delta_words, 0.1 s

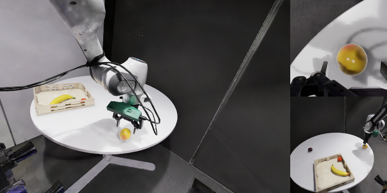R -7 441 494, 0 100 -1, -94 0 34, 88. Camera 502, 9 44 89, 98 -20 0

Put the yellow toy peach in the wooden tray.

R down 21 away 3 tipaway 0
